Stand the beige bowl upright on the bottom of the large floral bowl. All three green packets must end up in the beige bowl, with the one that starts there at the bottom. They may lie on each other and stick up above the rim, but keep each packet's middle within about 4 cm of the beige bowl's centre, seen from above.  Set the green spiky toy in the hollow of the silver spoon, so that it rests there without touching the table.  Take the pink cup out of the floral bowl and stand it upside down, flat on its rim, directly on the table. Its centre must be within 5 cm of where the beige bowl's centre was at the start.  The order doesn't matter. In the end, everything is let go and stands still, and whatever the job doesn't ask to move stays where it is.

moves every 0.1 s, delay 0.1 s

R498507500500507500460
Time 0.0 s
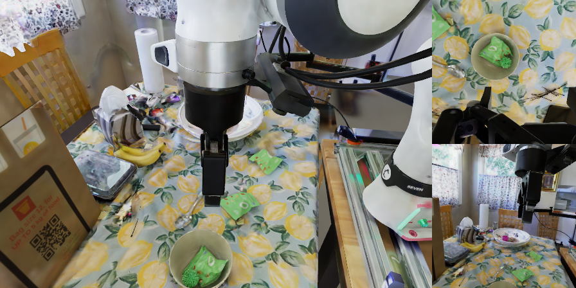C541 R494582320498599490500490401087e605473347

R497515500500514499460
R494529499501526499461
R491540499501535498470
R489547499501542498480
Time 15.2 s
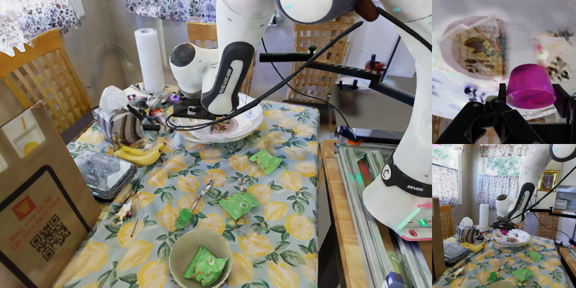C541 R482640461510586550402501518056e538509369

R472481434459504515490
R470487437458505516490
R473492438459505515490
R475496437459505515490
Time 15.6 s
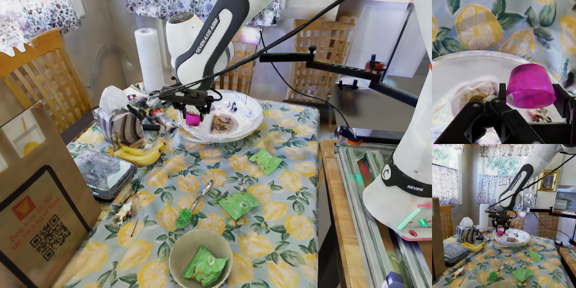C541 R475638440501599512403498523056e548500379

R481499435460505514490
R486500435460506514490
R492503437460507514490
R496507439459507513490
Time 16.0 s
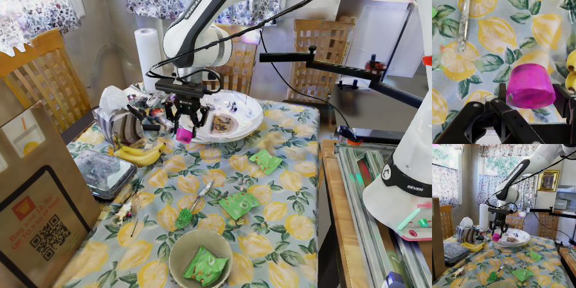C541 R470637416487593467405498530056e554500389

R499518446465507511490
R500529453471506509490
R499541467483505505490
R499549477491503502490
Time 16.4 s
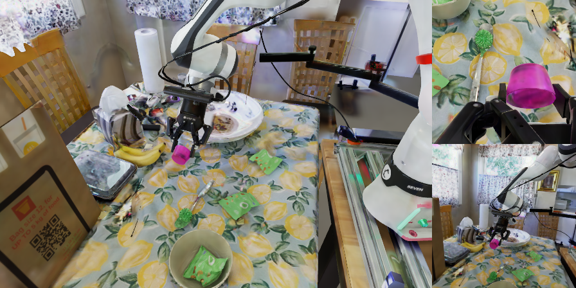C541 R470641397475573436406499535056e556506399

R498545489497502500490
R496539499
R495532506503503499490
R496528509504503499490
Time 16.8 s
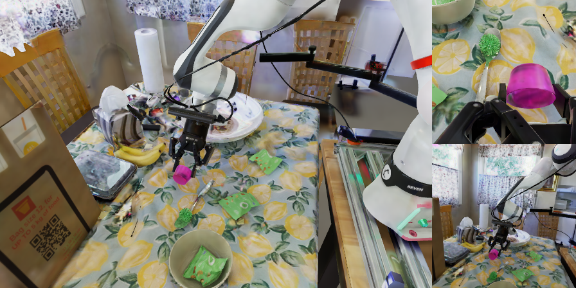C541 R470653390474567430406500535056e554515404

R497526510504503498490
R498525510503503498490
R499520511503502498490
R500516511504502498490
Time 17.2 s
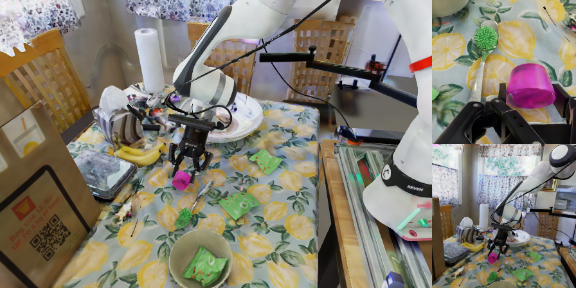C541 R469658389473567430407500536056e552519405

R501512512504502498490
R501510512504502498490
R502509511504502498490
R502509511504502497490
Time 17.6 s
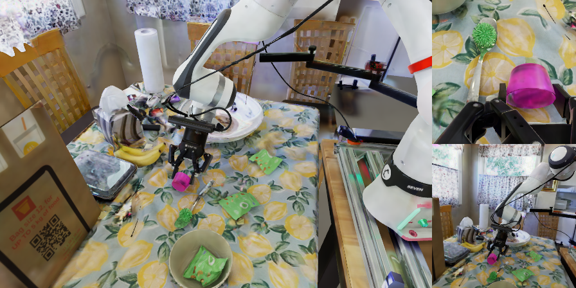C541 R469659389473567430407499536056e552521406

R503508509503502497490
R503507506502501497490
R502504504
R501502502
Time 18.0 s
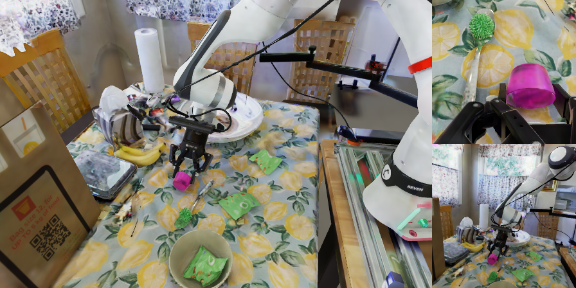C541 R469661392473569433407499537056e551521405

R501502501
R502502501
R502502501
R503502501
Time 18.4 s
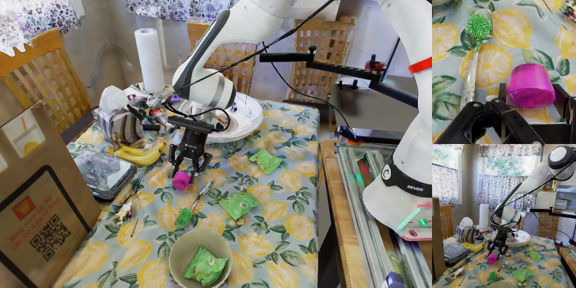C541 R468661392473569433407500538056e551521405

R503502501
R503502501
R503502501
R503502501
R503502501
R503502501501500500522
R503502501501500500522
R503502501501500500522
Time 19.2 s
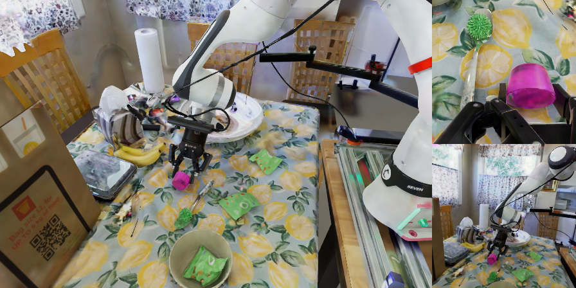C541 R469661392473569433407500538059e551521405

R502500499500499500516
R502488502500499501507
R503477506
R506459514
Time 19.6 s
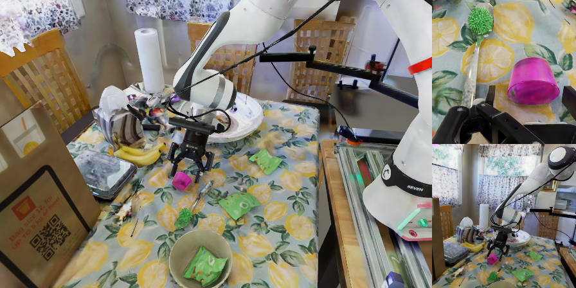C541 R469662393473570434407500538079e551521405

R510442521
R511435508500498499463
R512435492502497497463
R510452458510491493466
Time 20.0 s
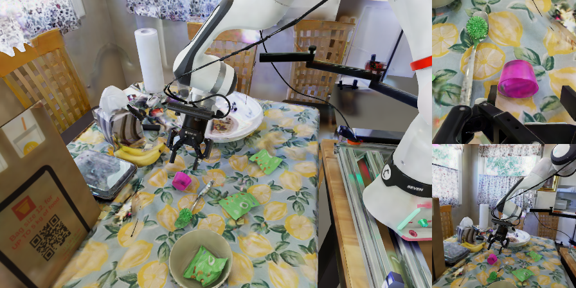C541 R468651398473571435407499537071e553514402

R508469430518485489476
R504483410523482487485
R501490403526481486495
R502492406527482487500
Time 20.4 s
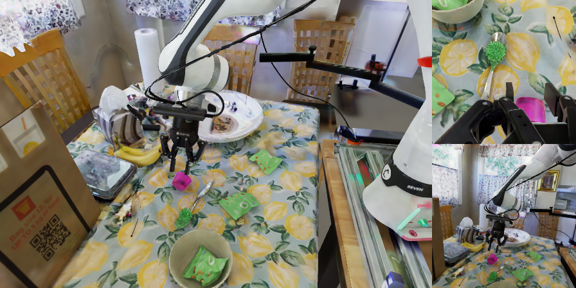C541 R468644381489582444403503523041e551504389

R503492415527483488500
R504492422526483489500
R503492426526484489500
R501493433524485490500
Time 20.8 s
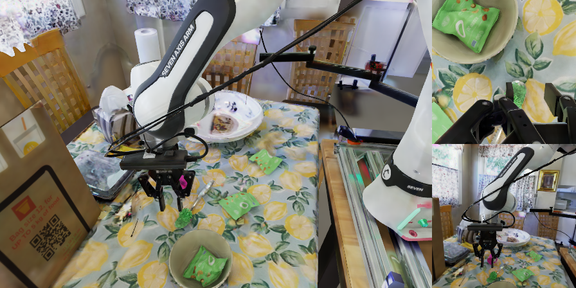C541 R467644351510595469401512504041e545499366

R499493438521486490500
R498493450517489491500
R496496460515491491500
R495500475511494493500
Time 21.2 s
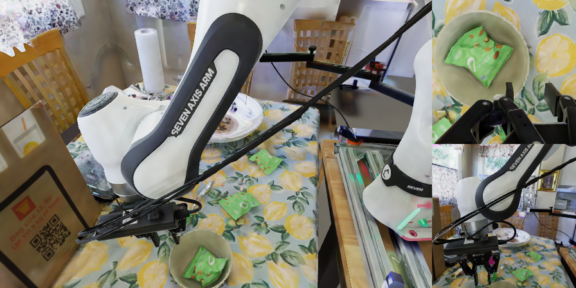C541 R468642327521598496402520492041e542499348

R495502484508496494500
R497503494504498495500
R499502500502499496500
R500501503501500497500
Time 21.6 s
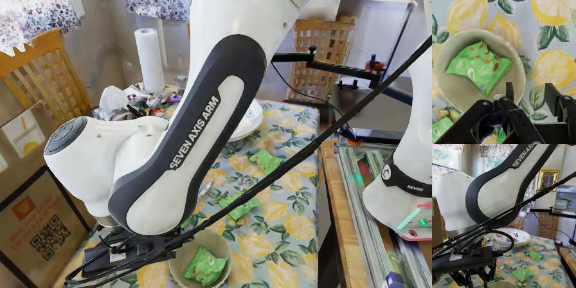C541 R467642322523597503403524490041e541502342

R501500503
R502499501
R503498500
R502498499
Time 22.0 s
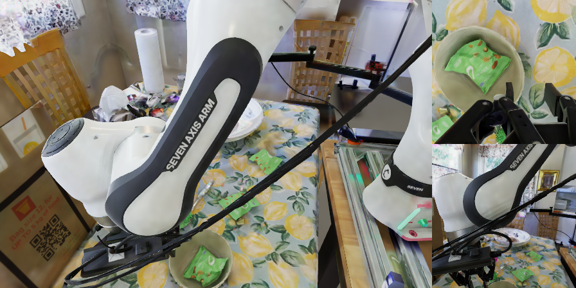C541 R466643323524597504404525490041e540502342

hold
hold
hold
hold
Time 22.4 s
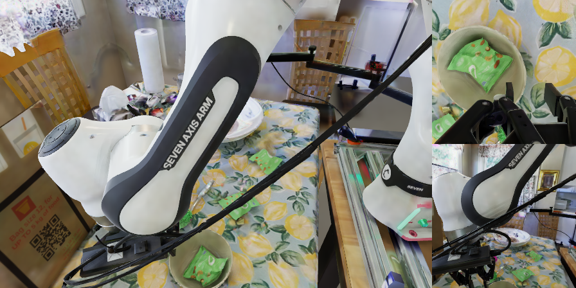C541 R467642323526597504404526490041e540503342

hold
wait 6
R501508501
R503516502
R505523502
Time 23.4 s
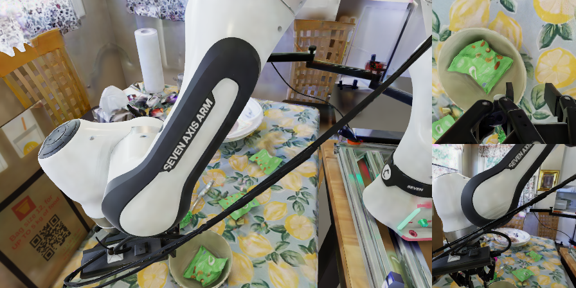C541 R467643323526596504404527490041e539504342

R505528502
R504530501499500501490
R504529502499500502490
R504526502499500502493
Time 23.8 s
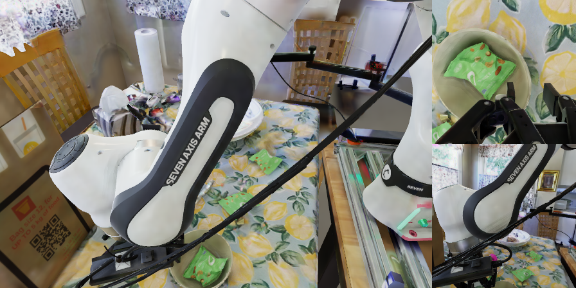C541 R469650323528596504404528490035e537506342

R504523502
R502515502
R501508502
R500503502
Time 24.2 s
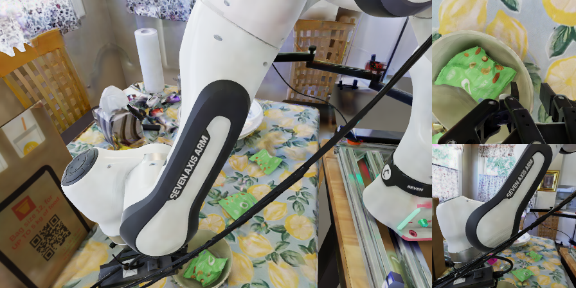C541 R470656323528596503405528490031e535509342

R499501502
R499501502500499502468
R499501502500499502468
R500501503500499502472
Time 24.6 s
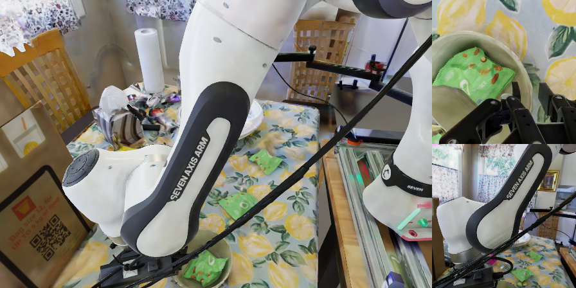C541 R470656323527596503404527490018e535510342

R501501503500499501481
R501500503500499501491
R502499502500499501492
R502499502500499501492
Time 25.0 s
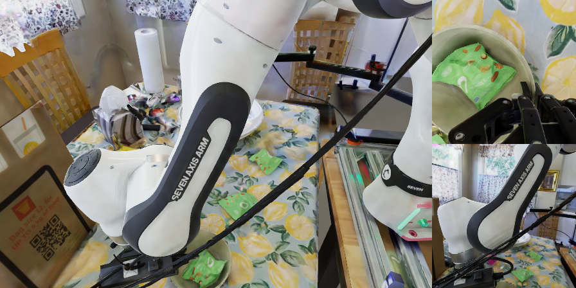C541 R470657323526597503404526490008e535510342

R502499502500499500492
R502500502
R502500502
R502500502
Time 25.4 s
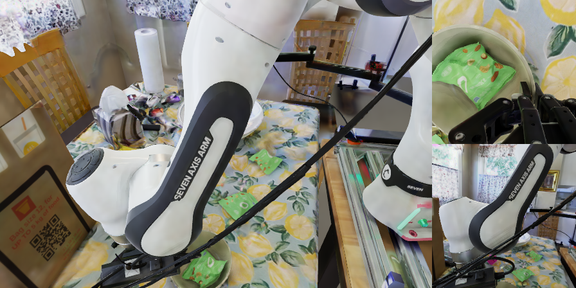C541 R470657323525597503404525489008e535509342

R502500502
R502500502
R502500502
R502500501
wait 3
R501488500
R501475500
R501456500
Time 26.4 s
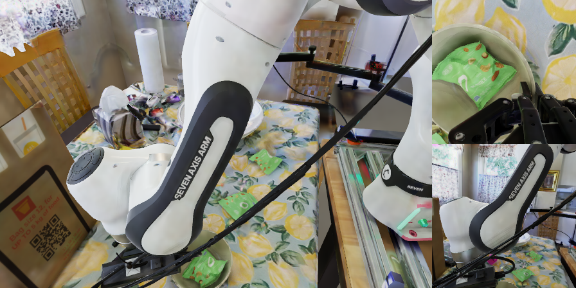C541 R470656324526597503404526489008e536508342

R499437497
R498426507500499501492
R499424517499497501492
R500441544499494501492
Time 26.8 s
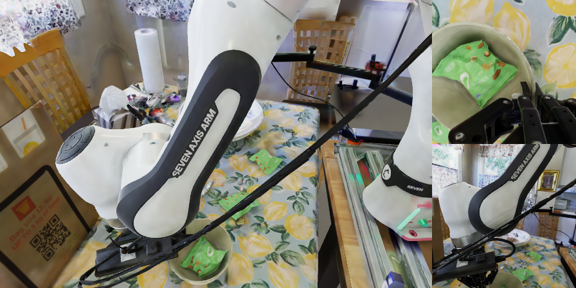C541 R469642328526596505404526488007e541502344

R501461567498491500492
R501478584498490500492
R500488592499489500493
R499491592499488500493
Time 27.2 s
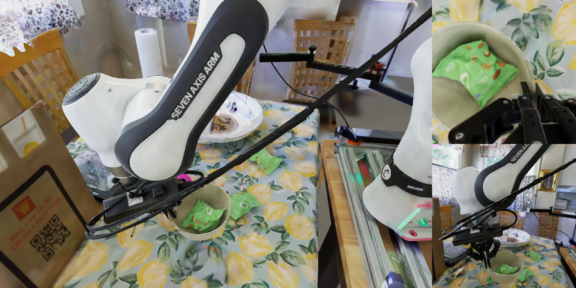C541 R470635352526596507406527479007e546496350

R497490588499487501492
R496490584499487502493
R495490584499487502493
R496491584499486503492
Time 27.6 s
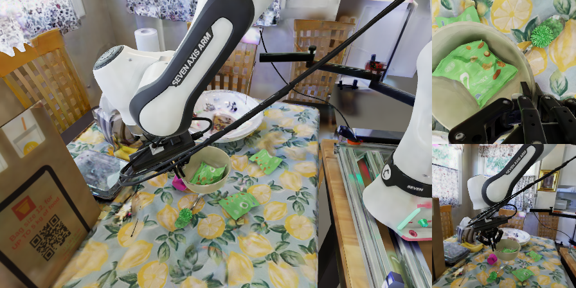C541 R472634382527596509410528468007e546496359

R497492586499486503493
R498493588500486503493
R499494589500486503493
R501496590500487502492
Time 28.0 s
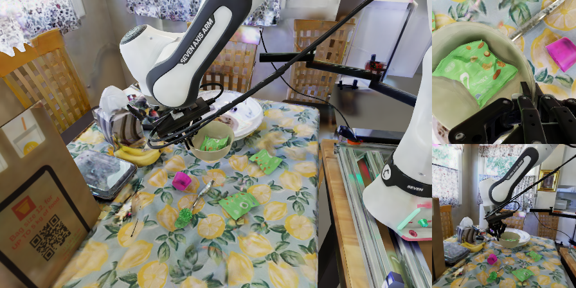C541 R476633406525596511414528457007e547496366

R502497590500487502493
R503497591501486502493
R503497592501486503492
R502503589501486503493
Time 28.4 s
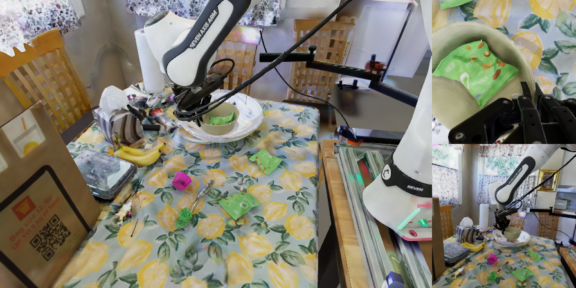C541 R484633437523596514421527445007e549499377

R501508587501486503492
R494524565502490502493
R488537545502493502493
R481539524502496502493
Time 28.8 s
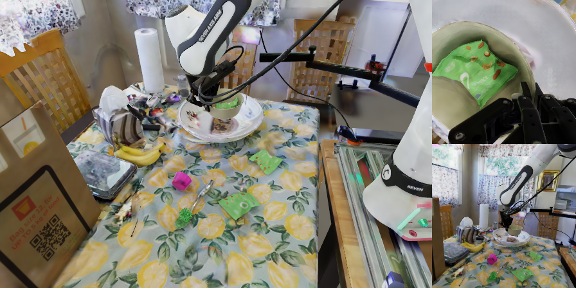C541 R490639458522596515426526438007e548504385

R477536512502497502493
R476527508502498503493
R476519508502498503493
R477514507502499503492
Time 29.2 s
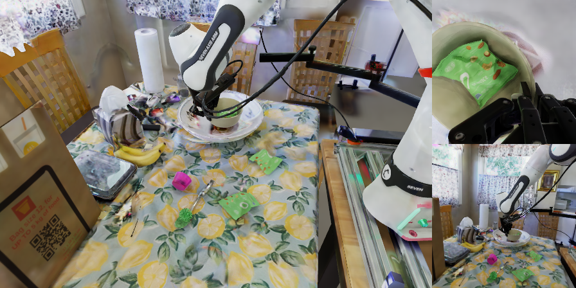C541 R490650459522596515428527436007e544511388

R478511507502499503493
R478506507502499503492
R479502506502500503492
R480501505502500503492
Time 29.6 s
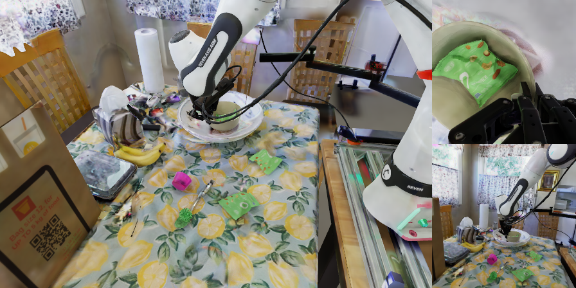C541 R489653460522596516428527436007e543514389

R480501505502500503493
R480501505502500503493
R480501505502500503493
R483501504501500503493
R488501502
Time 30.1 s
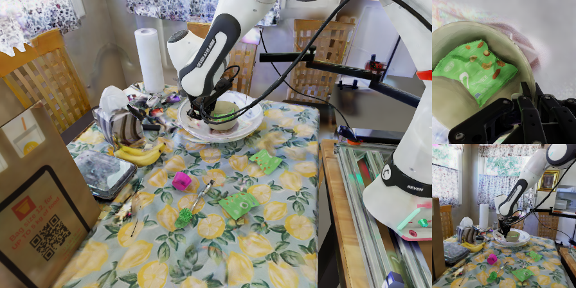C541 R486653460521596517428527436007e542514390

R493501501
R497501501
hold
hold
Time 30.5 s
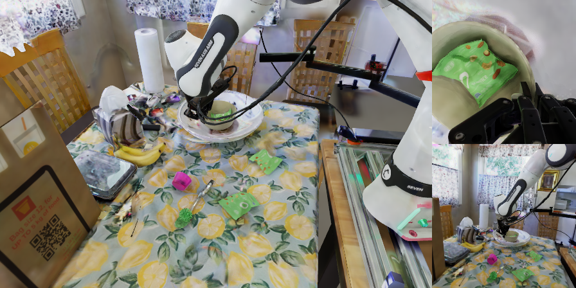C541 R484653461519597517428526436007e542515390

hold
hold
hold
R501502499
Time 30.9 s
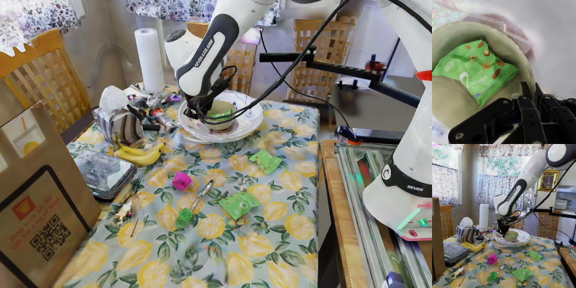C541 R484653461519597517427526436007e542515390

R501502499
R501501499500500500522
R501501499500500500522
R501501499500500500520
